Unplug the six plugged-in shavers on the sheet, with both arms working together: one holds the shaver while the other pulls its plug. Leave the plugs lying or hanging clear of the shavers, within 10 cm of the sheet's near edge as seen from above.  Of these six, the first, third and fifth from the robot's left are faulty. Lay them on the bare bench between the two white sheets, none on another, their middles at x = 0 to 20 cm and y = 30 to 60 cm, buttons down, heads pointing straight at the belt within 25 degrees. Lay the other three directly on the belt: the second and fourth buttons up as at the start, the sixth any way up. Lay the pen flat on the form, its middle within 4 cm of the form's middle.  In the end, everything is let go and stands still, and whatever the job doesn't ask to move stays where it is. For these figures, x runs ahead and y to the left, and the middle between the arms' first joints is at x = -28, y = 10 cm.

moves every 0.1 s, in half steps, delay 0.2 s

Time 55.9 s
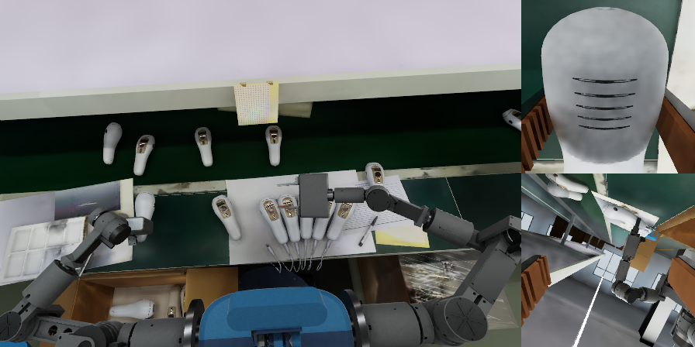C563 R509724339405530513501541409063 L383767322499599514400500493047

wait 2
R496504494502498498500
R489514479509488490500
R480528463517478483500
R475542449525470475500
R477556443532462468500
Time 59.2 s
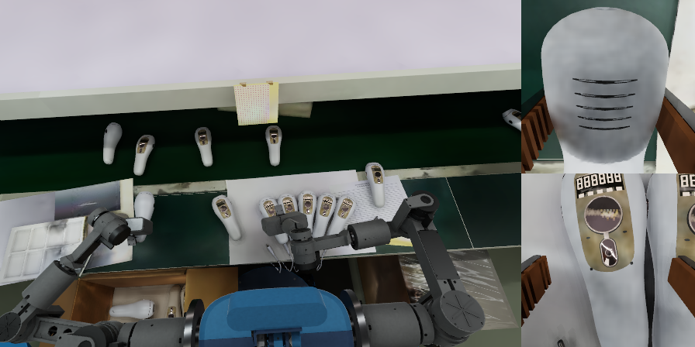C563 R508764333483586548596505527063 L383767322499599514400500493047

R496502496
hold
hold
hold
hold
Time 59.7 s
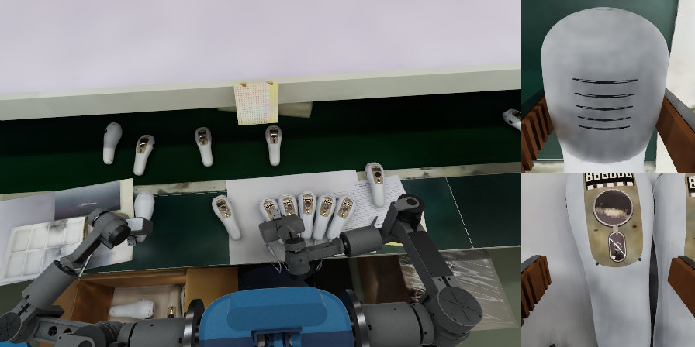C563 R507764332485585550596500528063 L383767322499599514400500493047

R500510496 L500506500
R500518494 L500512500
R500522494 L500514500
R502522494 L500514500
R502520494 L500512500
R500518494500498500500 L500512500
R500516494 L500510500
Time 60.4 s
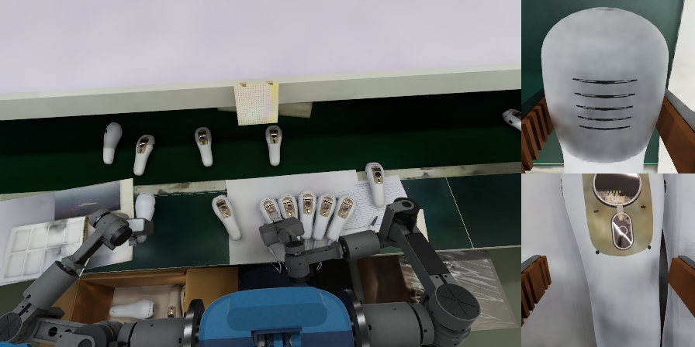C563 R507769330485585551596500529063 L383770322499599515400500494047

R500512496 L500506500
R500510500 L500504502
R500510500 L500506502
R500510502 L500508500
R500510504 L500508500
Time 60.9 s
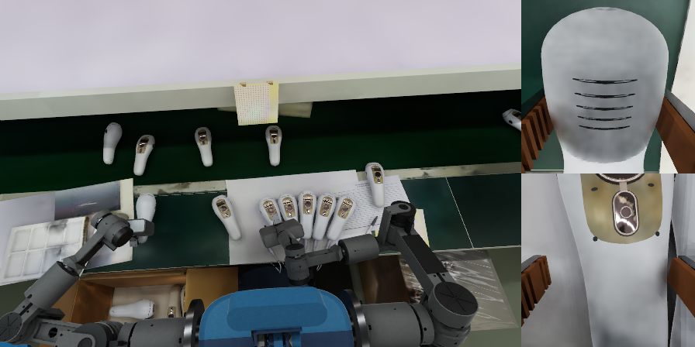C563 R507772330484585551595500530063 L383772322499599515400500494047

R500510504 L500508500
R498508504 L500508500
R498506504 L500506500
R498506502 L500504500
R500506502 L500504500
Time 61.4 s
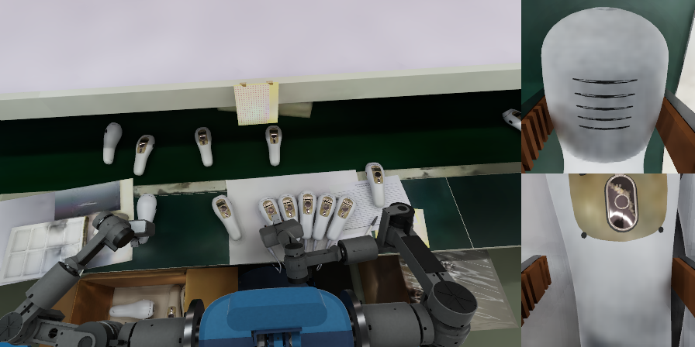C563 R507775331485585551596500529063 L383774322499599515400500494047

R500506502 L500504500
R500504502 L500504500
R498504502 L500504500
R498504502 L500504500
R500504502 L500504500
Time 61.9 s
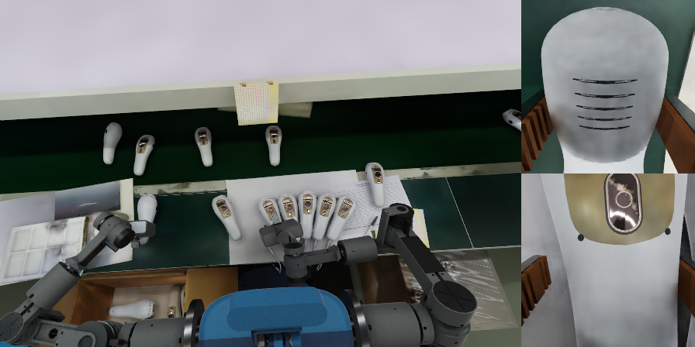C563 R507776331485585551596500529063 L383775322499599515400500494047

R500504504 L500504502
R500504502 L502504502498500500490
R500504502 L500504500
R498504502
R498504502 L500502500
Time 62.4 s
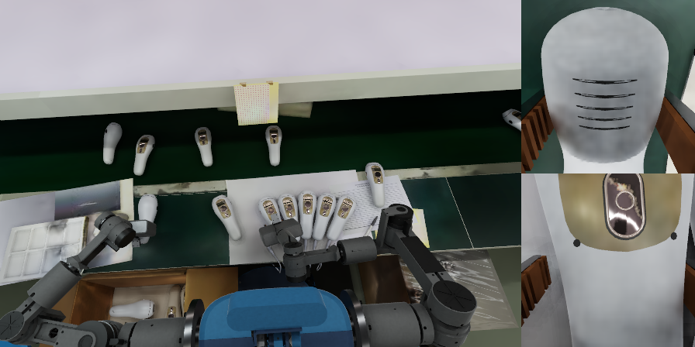C563 R507777332485585551596500529063 L383776322499599514400500494047

R500504502 L500504500
hold
hold
hold
hold
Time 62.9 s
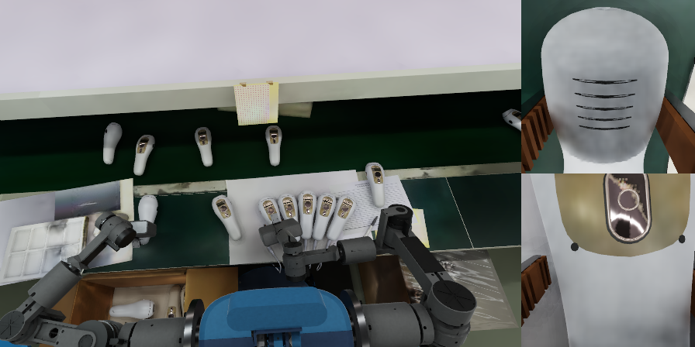C563 R507778332485585551596500529063 L383777322499599514400500494047

hold
R498502500500500502460 L500500500500500500514
R500500500500500502460 L500500500500500500514
R502500500500500500460 L500500500500500500507
R500500502500500500460
R498500500500500500460
hold
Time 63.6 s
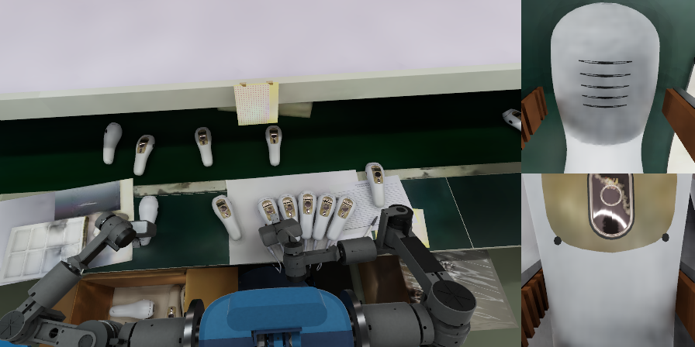C563 R506778332484585551595501530051 L383777322499599514400500494061

hold
R500490500 L500488500
R500478500 L500476500
R500472502 L500472500
R500472502 L500474500
R500474500 L502474500
R500472500 L500472500
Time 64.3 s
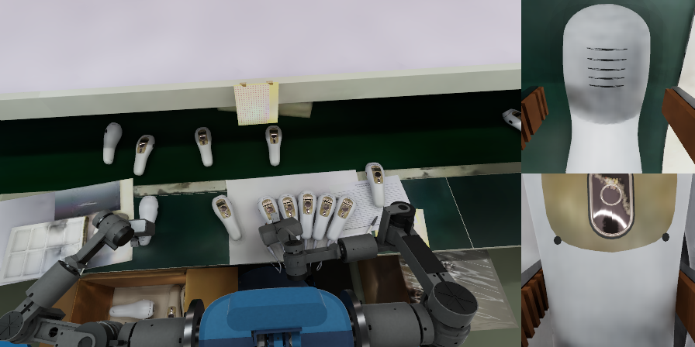C563 R506774332484585550596501530051 L383772322499599514400500493061

R500472502 L500472500
R500476502 L500476500
R500476500 L500476500
R500472500 L500472500
R500472502 L500472500
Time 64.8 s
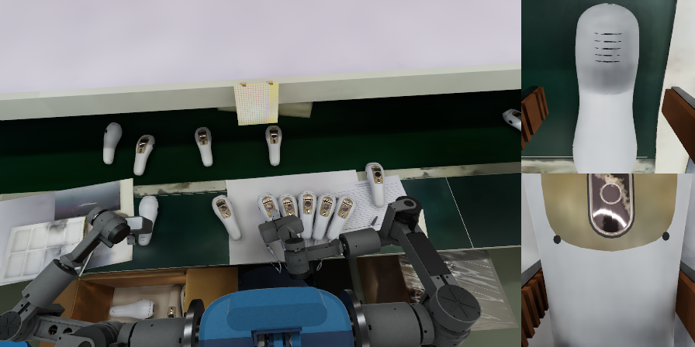C563 R507767332484585550596501530051 L383765322499599514400500493061

R500474502 L500474500
R500486502 L500486500
R500496502
hold
hold
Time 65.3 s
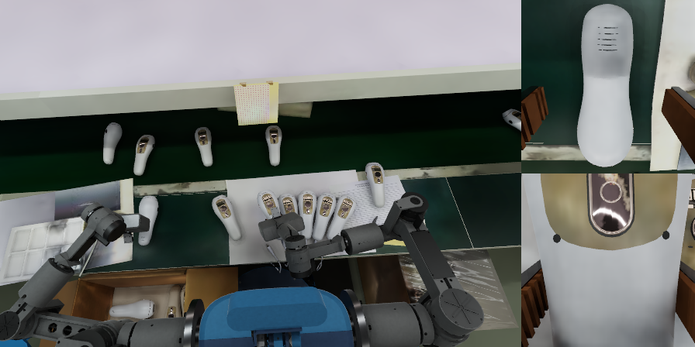C563 R507762332484585550596500530051 L383760322499599514400500493061

R504500502500506500490
R518502507498518500490
R533502512496534500490
R545500516498546498490
R551496515500550498490
R551492511500550500490
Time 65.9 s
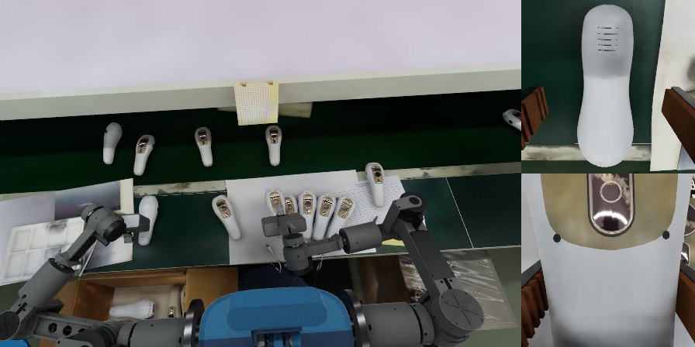C563 R514762335497586551600500505051 L383760322499599514400500493061

R548490509502546498490
R538490506504538498490
R522494503502522500490
R506498500500506500490
hold
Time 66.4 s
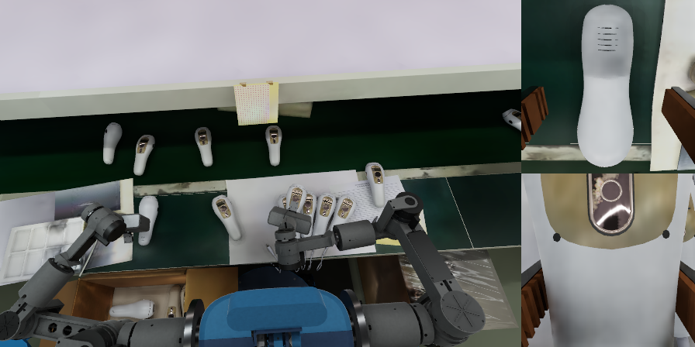C563 R525760337517585549595500468051 L383760322499599514400500493061

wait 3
L515500513504502498500
L560500541512506495500
L618500569521508487500
L674496578527514477500
L715490564528518467500
